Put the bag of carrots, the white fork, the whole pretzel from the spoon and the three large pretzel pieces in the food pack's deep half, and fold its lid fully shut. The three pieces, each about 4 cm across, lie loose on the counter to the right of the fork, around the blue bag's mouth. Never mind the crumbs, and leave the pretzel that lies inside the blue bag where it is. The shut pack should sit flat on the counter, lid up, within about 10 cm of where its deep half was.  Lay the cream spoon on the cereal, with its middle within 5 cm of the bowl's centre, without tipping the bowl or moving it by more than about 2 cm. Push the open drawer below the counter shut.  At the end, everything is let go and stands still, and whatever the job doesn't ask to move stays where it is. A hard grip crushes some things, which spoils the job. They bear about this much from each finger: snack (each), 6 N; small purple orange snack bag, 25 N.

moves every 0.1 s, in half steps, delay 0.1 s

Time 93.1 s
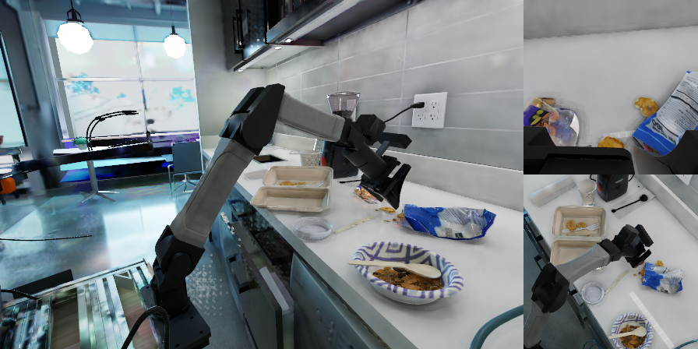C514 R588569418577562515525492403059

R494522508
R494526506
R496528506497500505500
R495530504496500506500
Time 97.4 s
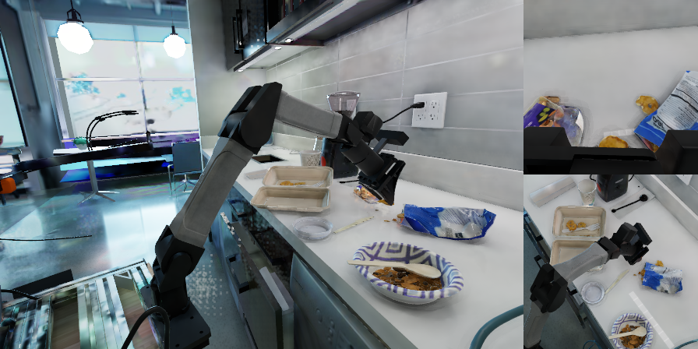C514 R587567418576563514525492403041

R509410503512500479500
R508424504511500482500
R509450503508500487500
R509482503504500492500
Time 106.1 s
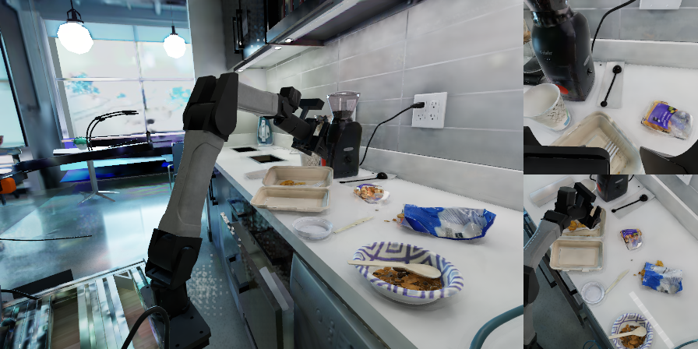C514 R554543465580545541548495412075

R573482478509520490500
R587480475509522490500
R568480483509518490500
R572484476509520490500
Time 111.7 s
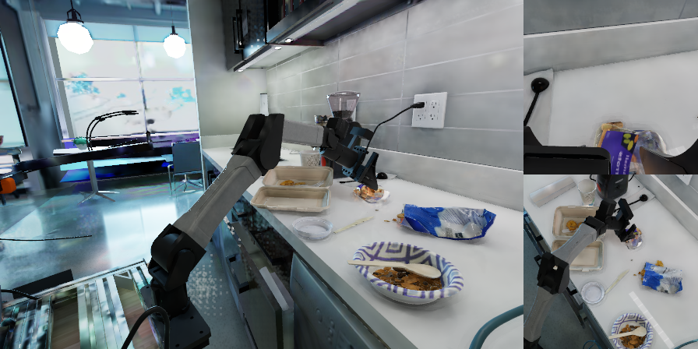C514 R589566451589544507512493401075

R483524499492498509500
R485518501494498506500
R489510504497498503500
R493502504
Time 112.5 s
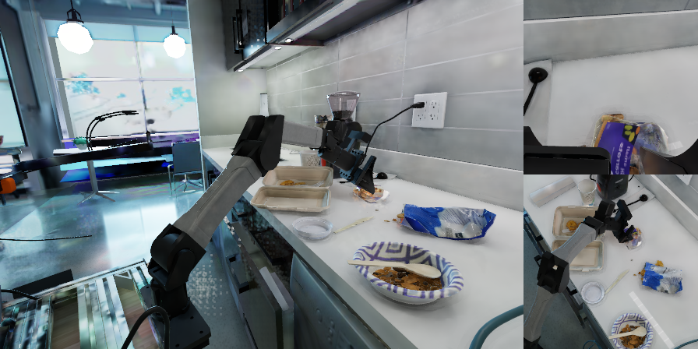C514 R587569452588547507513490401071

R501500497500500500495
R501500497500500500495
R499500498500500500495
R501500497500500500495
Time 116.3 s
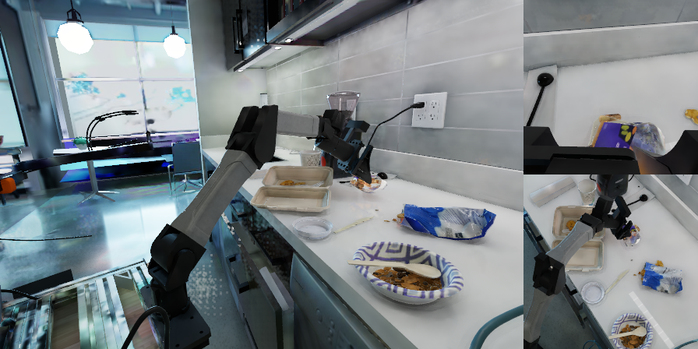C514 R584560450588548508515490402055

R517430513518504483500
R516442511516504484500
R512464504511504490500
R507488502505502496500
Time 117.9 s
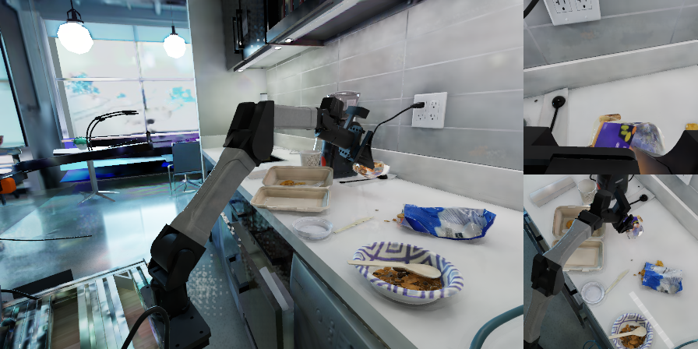C514 R586550452591540511513497401055

R434416531506460492500
R422384543510448486500
R416368552514442480500
R439388546514456480500
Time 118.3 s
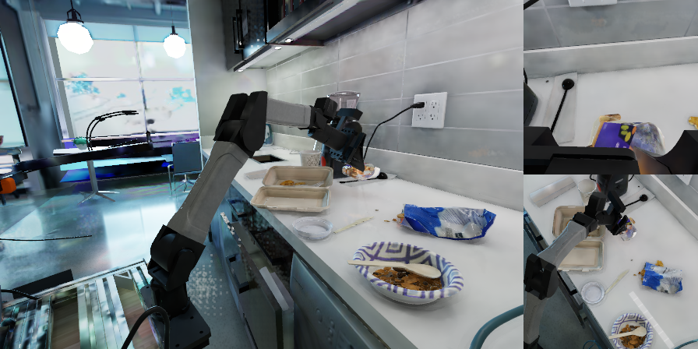C514 R576546454587542525529496405055

R436420547509454484500
R429452547504450488500
R412476545497444491500
R402474548499440490500
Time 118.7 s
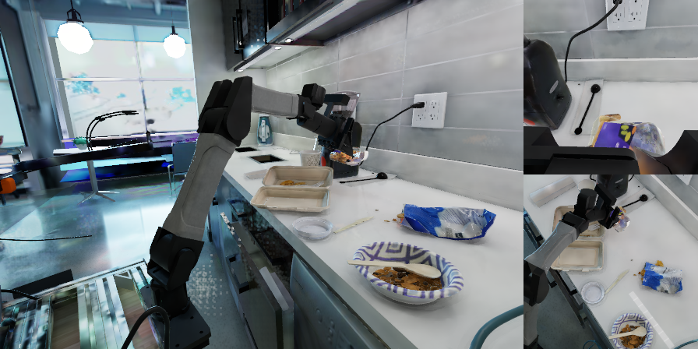C514 R568541459582539542547496412055

R399458551503438484500
R399446551506438481500
R402442548509438478500
R405446549509438478500
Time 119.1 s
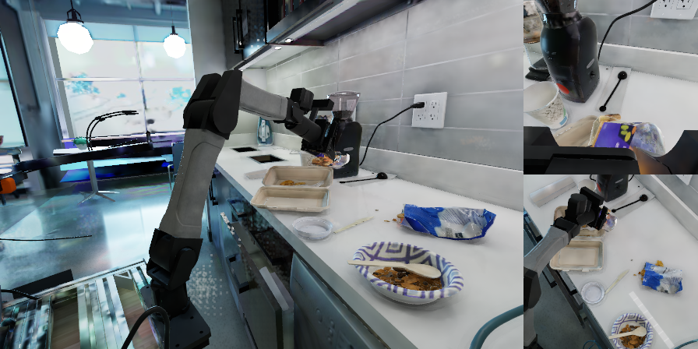C514 R553542466569539561568493427055

R412476546506448485500
R420502546501458491500
R428522543499468496500
R446542535494476500500
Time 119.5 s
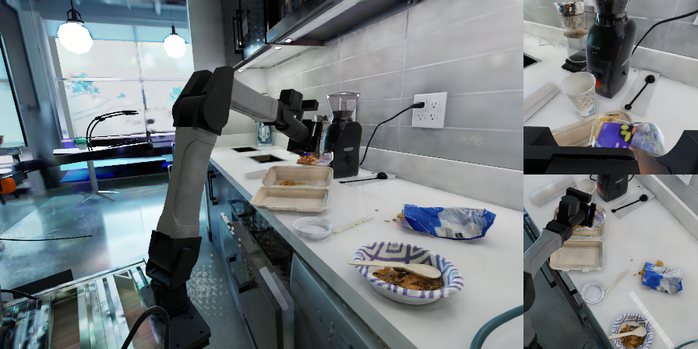C514 R542544472557539573581491441055

R468556530492482503500
R485568524491486503500
R492570520491490503500
R491576518489490506500
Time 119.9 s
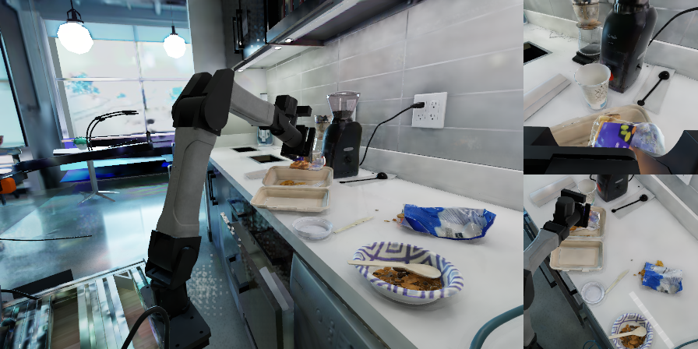C514 R539550475553542574583491445055

R489568516489490506500
R489554516492490503500
R486548515494490502500
R487540513494490502500
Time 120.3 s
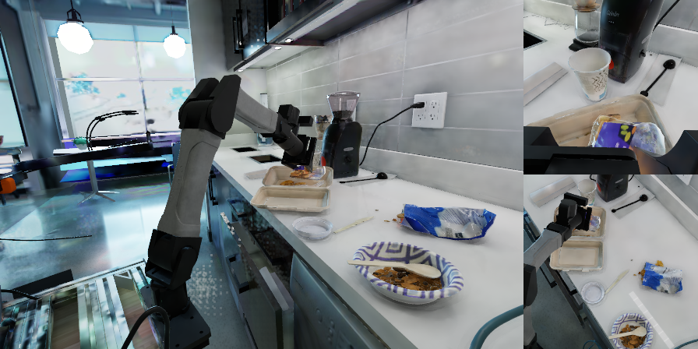C514 R539556476552546572583491445055

R487540513494490502500
R489546510494490502500
R489548510493490504500
R489546510495490504500
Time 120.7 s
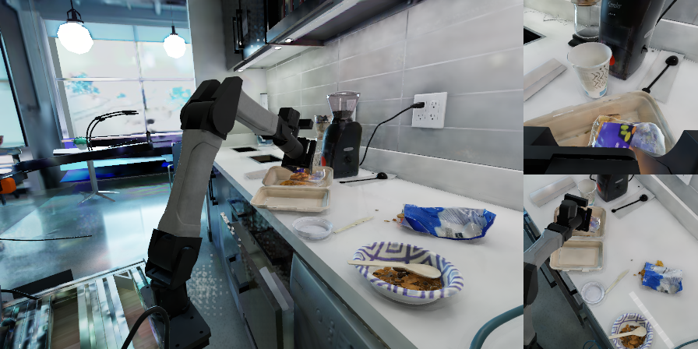C514 R539559476552548571583491446055

R489542510494490502500
R489540510494490502500
R488542508494490502500
R488540508494490502500
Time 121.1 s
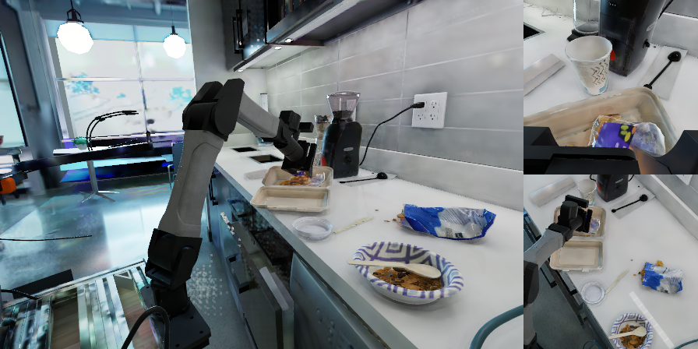C514 R539561476551549571584491446055

R488536508496490501500
R488532508496490501500
R488530508496490501500
R488530508496490501500
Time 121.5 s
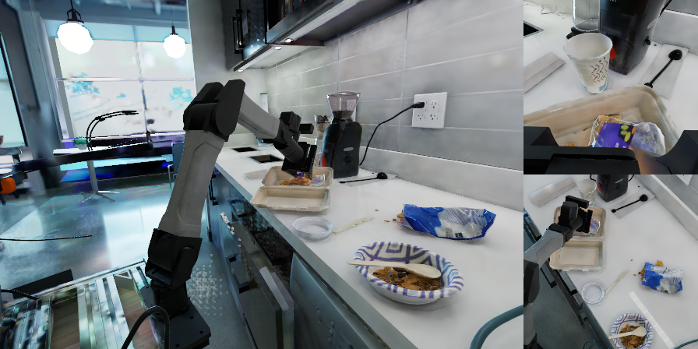C514 R539562476551549571584491446055

R488530508496490501514
R487530506496492501514
R489522504497494503508
R492514503
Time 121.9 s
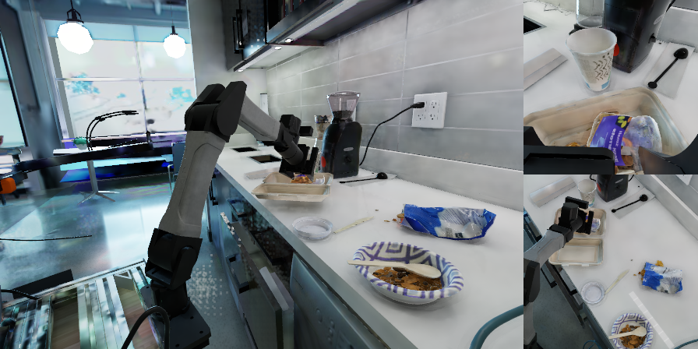C514 R538565477548551572586491449067

R498504501
hold
hold
hold
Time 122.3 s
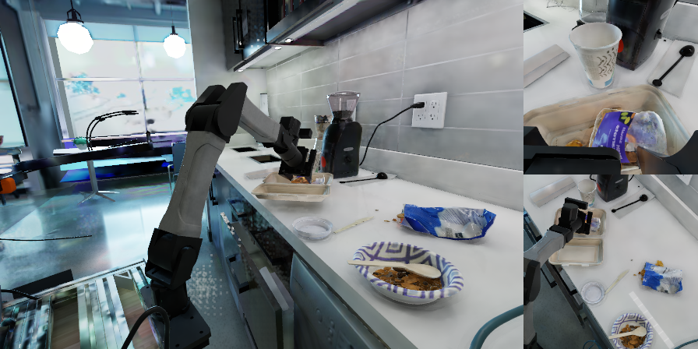C514 R537566478547551572586491450067

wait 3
R499468496505502496500
R498436494510502492500
R500392487511500484500
R500346481512500473500
R500352481512500473500
R520360466508504474500
R541382452502510476500
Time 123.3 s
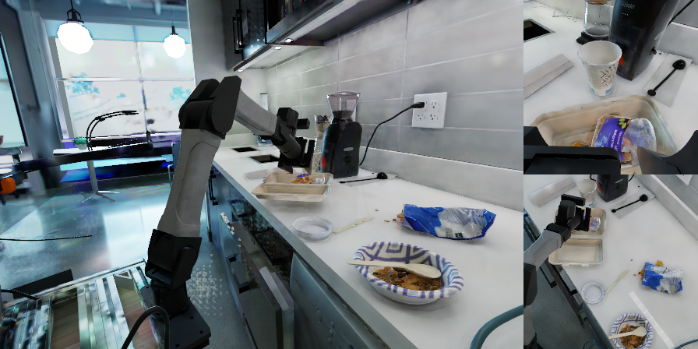C514 R537554477549545575587486452067

R557400437497514478500
R571418423491520480500
R579424414489522480500
R579426416487522479500
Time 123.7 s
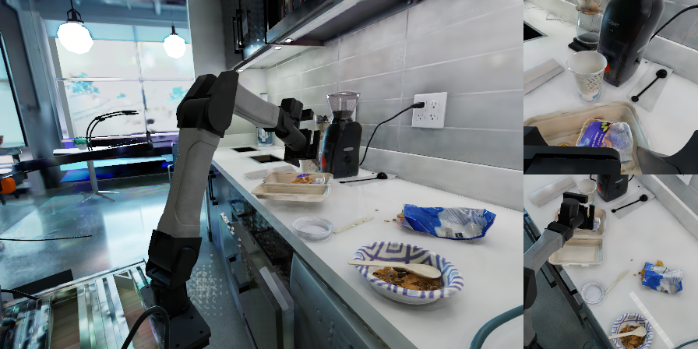C514 R546550469555545570583479448067

R556432435490518482500
R554438435490516484500
R557446432489516485500
R567450425485518486500
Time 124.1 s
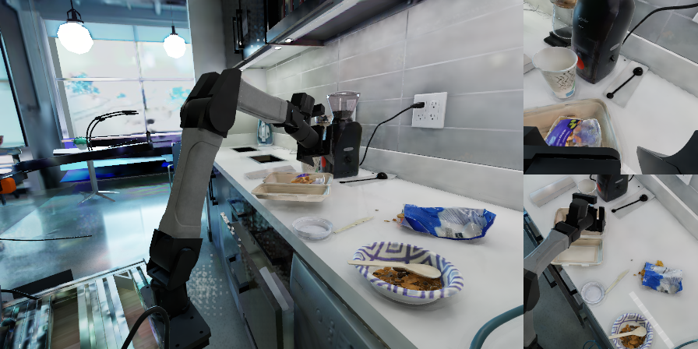C514 R555547461561546564579471445067

R559450436489518487500
R561458435487518487477
R561476435482518489477
R569484428478518492488
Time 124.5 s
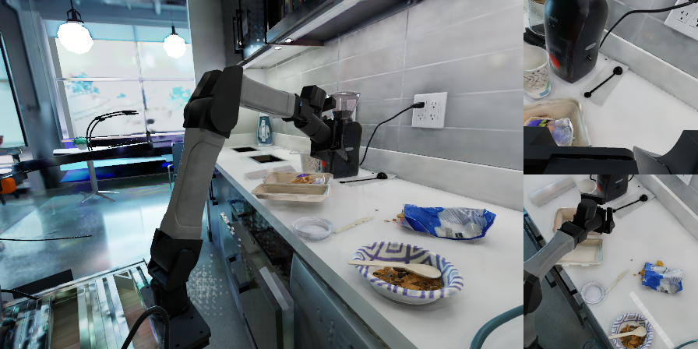C514 R564542452568545557573465441035

R558490440483516493509
R560496433481518494500
R559496431479518494500
R569492428479518494500
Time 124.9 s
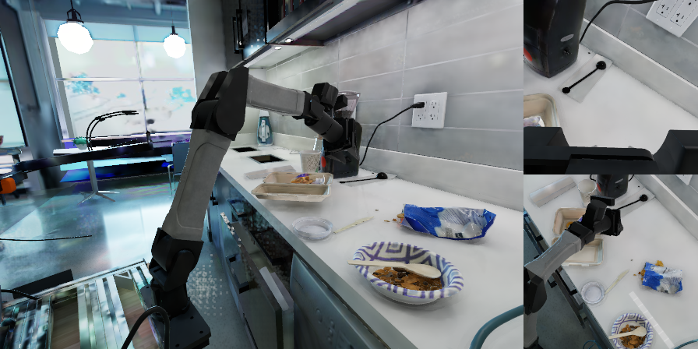C514 R573542445573547550568458440043

R555488439482516496500
R555488433481516494500
R557490432479516494500
R566490427479516494500
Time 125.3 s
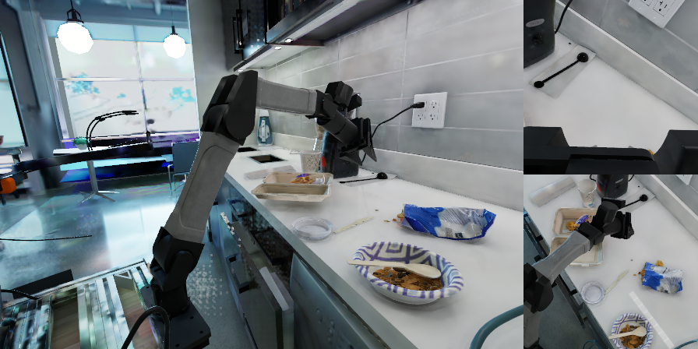C514 R583542437577548542563452439043

R553492438482516496500
R553494432482516496500
R555492431480516496500
R566490427479516494500
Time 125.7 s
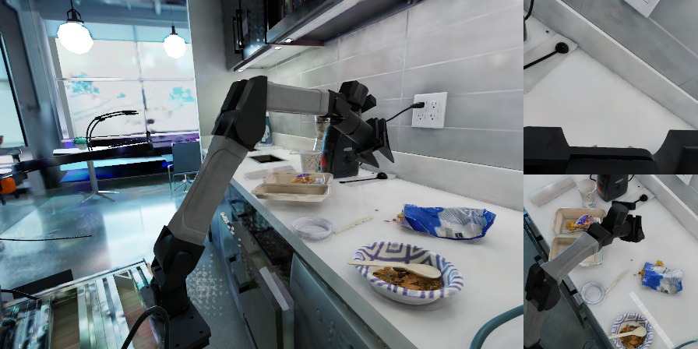C514 R592542429580549534559447439043

R550490437482514496500
R548502429482516498500
R548512431483516499500
R557514432485516499500
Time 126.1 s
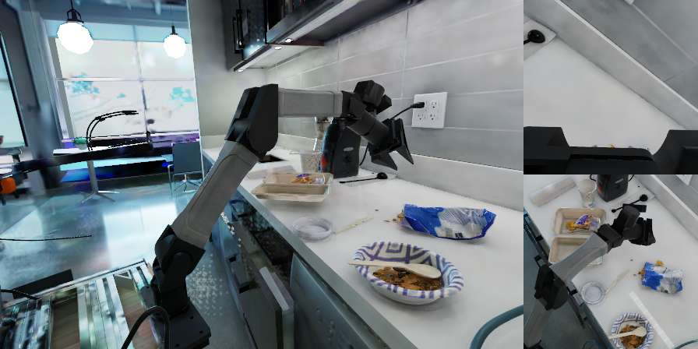C514 R601542421583549527554442439043

R552538436484516503500
R538554443485514507500
R523558456486512509500
R511540471490508508500
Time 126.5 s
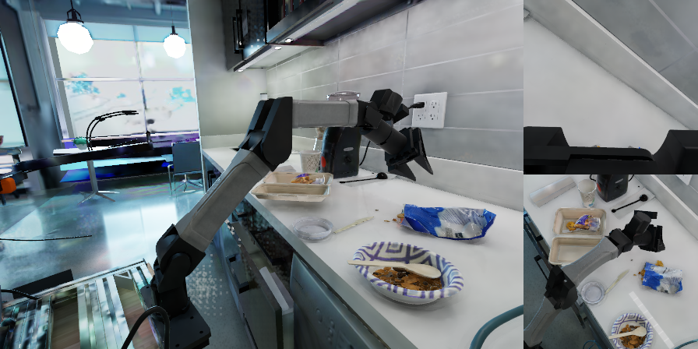C514 R609551414583552520552440439043

R507530477492508507500
R508518478493508504500
R509512478494508502500
R507512477494508502500
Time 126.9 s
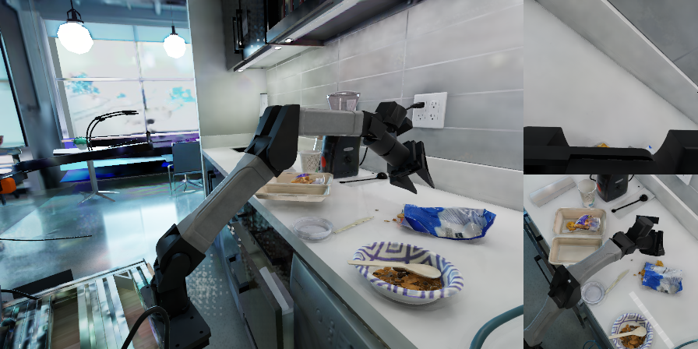C514 R609557414581556519554441441043

R507512477494508502500
R507512477494508502500
R507514477494508502500
R507516477494508502500
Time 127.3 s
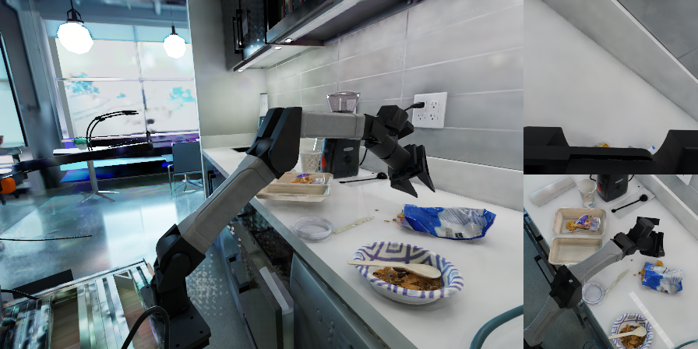C514 R610560413580557518555441441043

R507512477494506502500
R508506478494506502500
R506504479494506500500
R504498482496506499500
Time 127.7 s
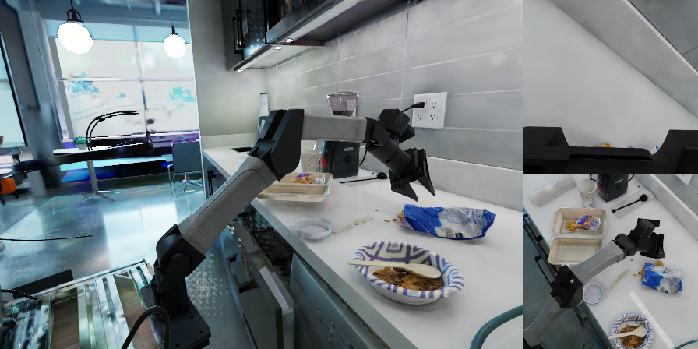C514 R610563413579558517556441441043

R504494480496506499500
R504492482496506499500
R502492482496506499500
R502492482496506499500
R502494487
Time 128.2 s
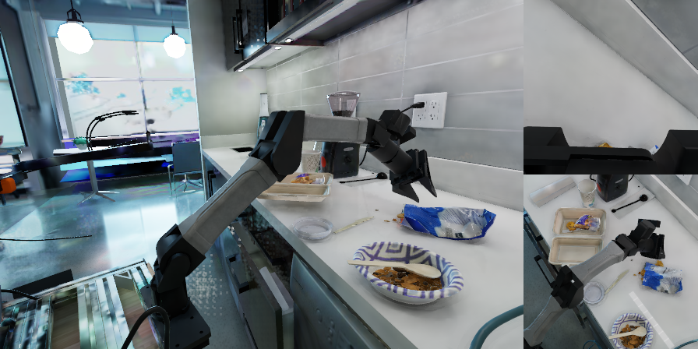C514 R610562411580558516555441441043

R501496491
hold
hold
R499504503
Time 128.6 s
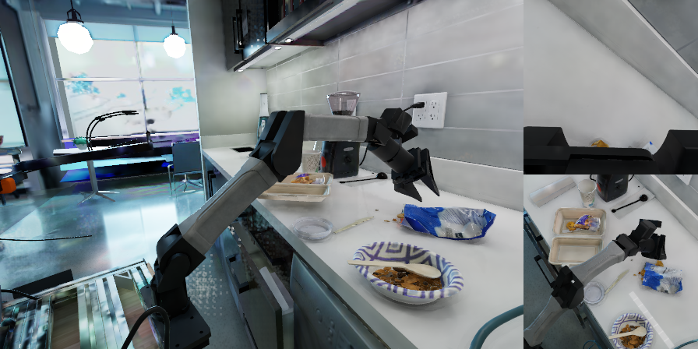C514 R610561410580558514554440441043

R499504503
hold
hold
hold
R501502502500500500460
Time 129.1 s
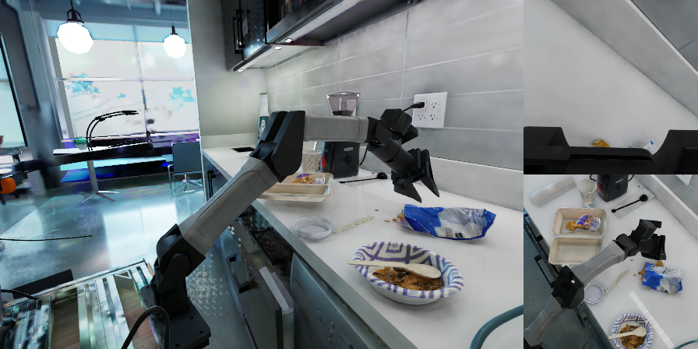C514 R610562410580558514554440441043

R501506502500500500460
R501518502499500503471
R499530503499500504493
R499540503498500507500
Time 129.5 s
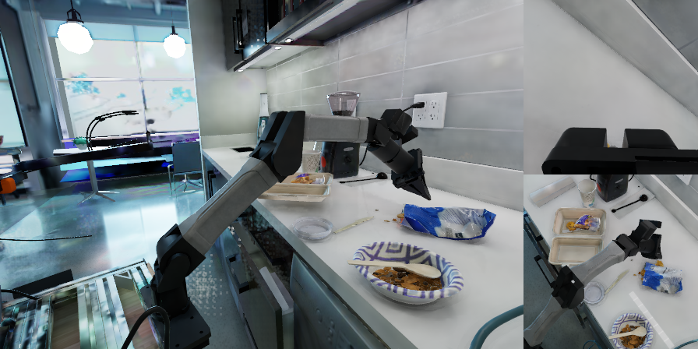C514 R610563410580559513554440441000

R499540503498500507500
R499536503497500505500
R499528503
R498518501
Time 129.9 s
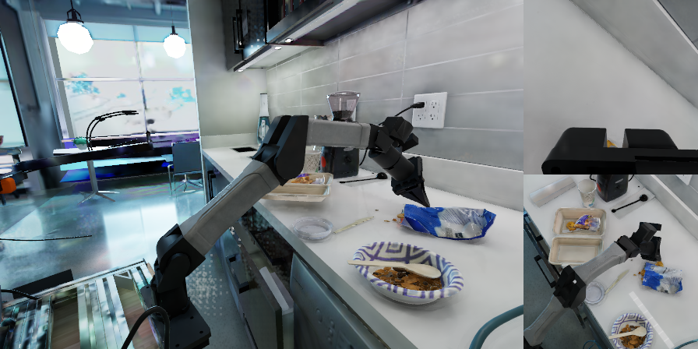C514 R610568410578561512556441442000

R498518501499500503500
R498520501
R499518503
R499520503
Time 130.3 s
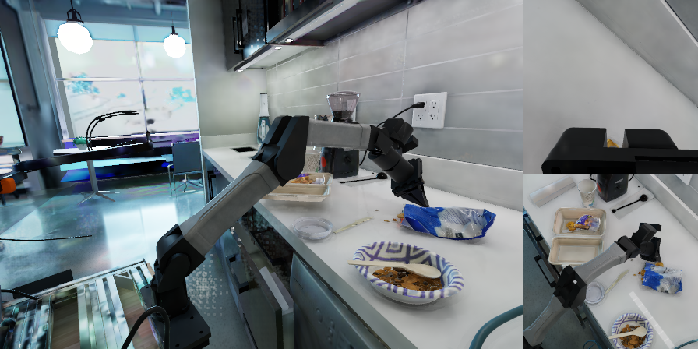C514 R610569410578562512556441442000

R499524503499500504500
R498528501
R499526503
R499516503
R499508503
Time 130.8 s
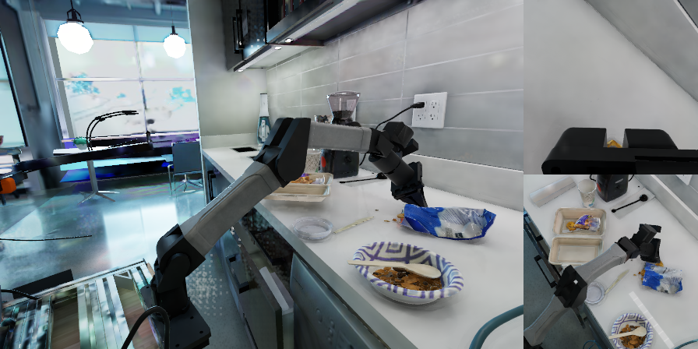C514 R610571410577563512557441442000

R499508503
R499510503
R499510503
R499508503
R499508503
R501508502
R500508500
R501508502
R501508502
R499508503
R497508505
R496510508501498502500
R494510515501496502500
R490510520
R487510530499494503500
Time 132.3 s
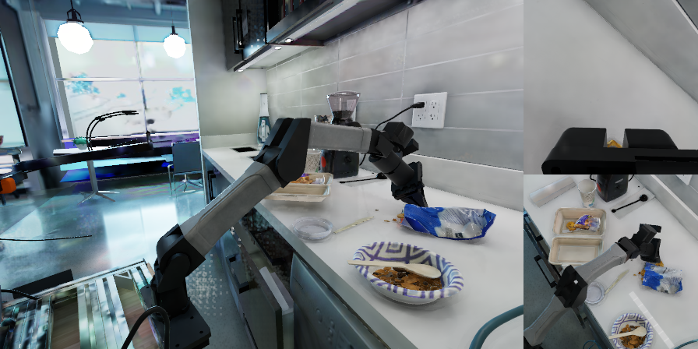C514 R610571410577562512557441442000

R482510540499492503500
R477510546499490503500
R474510549499488504500
R474510549499488504500
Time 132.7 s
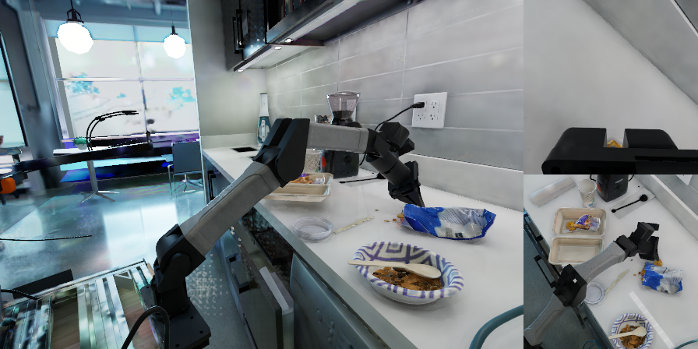C514 R609571414577562514557440444000

R475510544499490504500
R476510542499490504500
R475510540499490504500
R474510542499490504500
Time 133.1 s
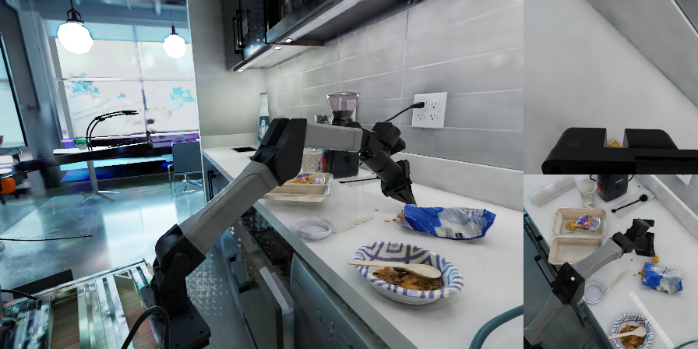C514 R607571420577562516559440446000

R474510542499490504500
R472510543499490504500
R472510543499490504500
R472510541499490504500
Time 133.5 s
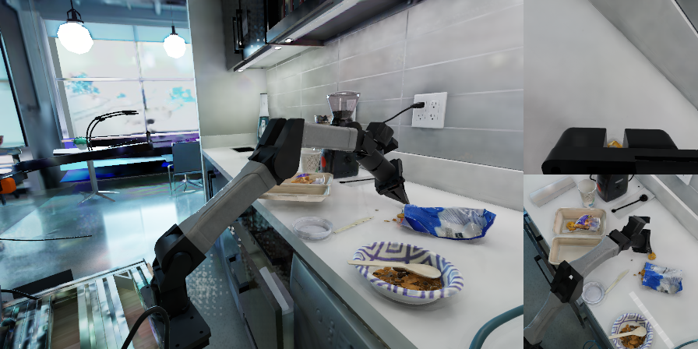C514 R605571425576562519561440448000

R472510541499490504500
R472510541499490504500
R472512541499490504500
R477512531499492504500
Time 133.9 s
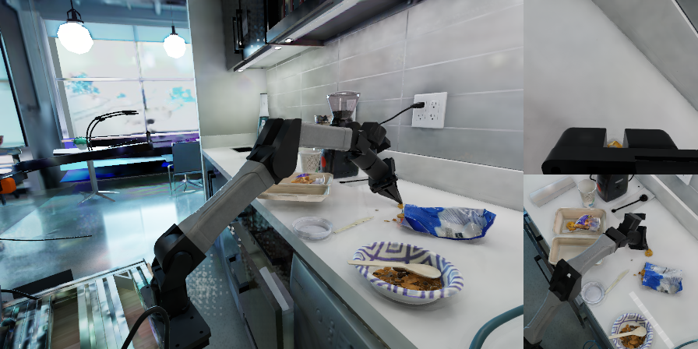C514 R602571430576562522563440450000

R482510521499494504500
R487488511501496502500
R490464508503496497500
R489454504514502497500
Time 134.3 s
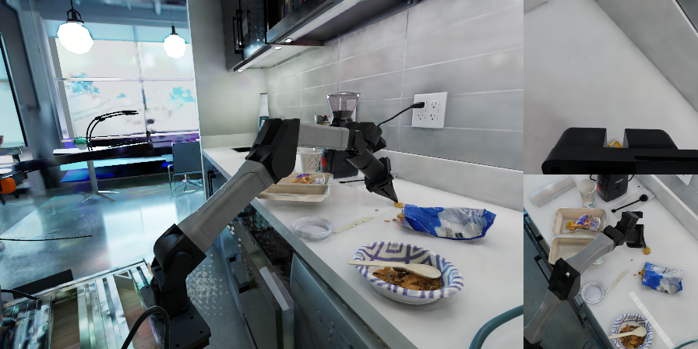C514 R601571432575562523563440451000

R487446500525510500500
R486446496537516502540
R485444494544520504540
R483446493549522507540
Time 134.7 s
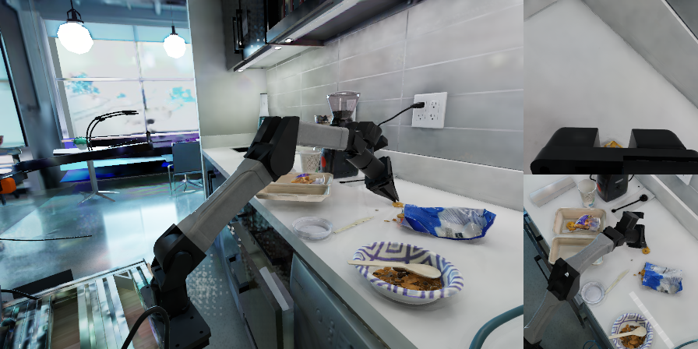C514 R601569431578558523559445441029

R482456496549522509528
R478462499550520511511
R479460501552520510507
R477458501552520510500
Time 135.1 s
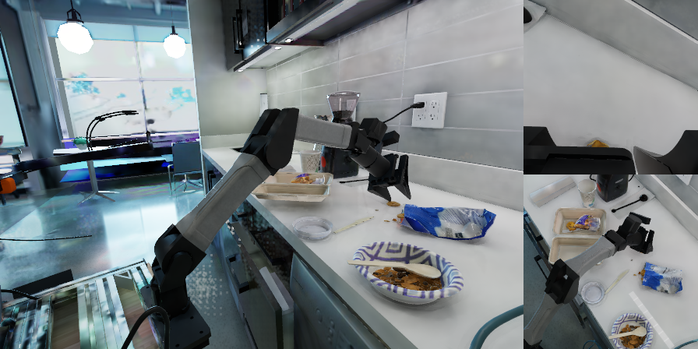C514 R601569428579556524551461423058

R477456501551520508500
R479450501551522508500
R482446498551522506500
R485444501537514504500
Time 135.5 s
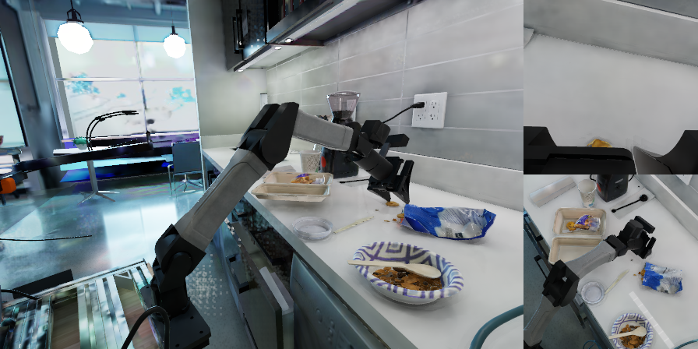C514 R600571427580555526542481411058

R488440502525508500500
R489438504516502497500
R488438502513500496500
R490436501511498494500
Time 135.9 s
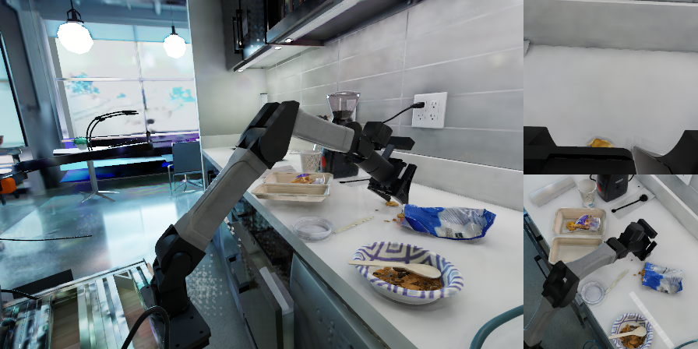C514 R599572427579555526538489408058

R490436501509498495500
R494436500508498493500
R497440497506500492500
R499452496504500492500
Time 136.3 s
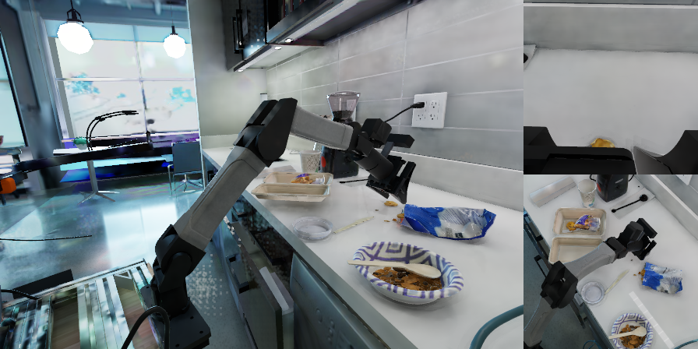C514 R598567428580553529539492408058

R501476497
hold
R501518497
R501520497
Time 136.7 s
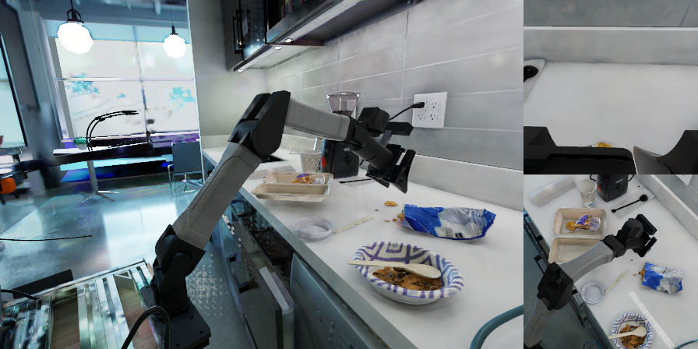C514 R598562428581550530539492408058

R501518497
R502516499
R502516499
R502516499
R500516500
R502514499
R500514500
R499514504499486503494
R497514505498472501494
R496514508496460499500
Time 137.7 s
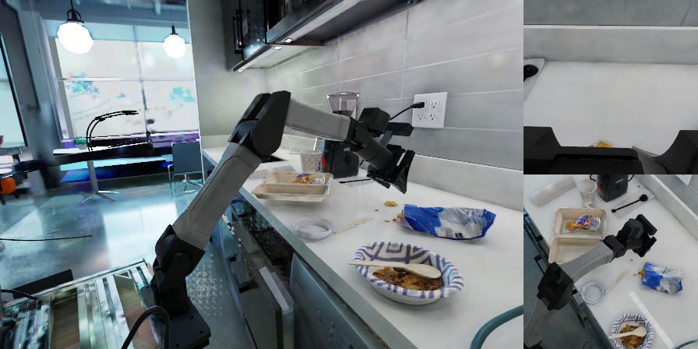C514 R598562428580551533542492410049

R498512511495454497500
R498500518498448494500
R496498525498446494500
R494498527498444494500
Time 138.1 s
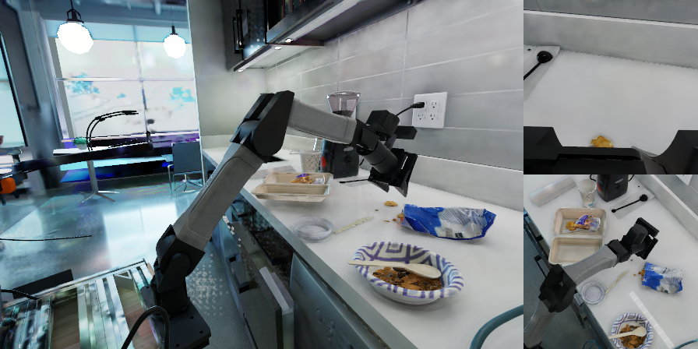C514 R598564428571552547559491420051

R494496527498444494500
R494492525500446494500
R493488523500448494500
R494492519501462496500
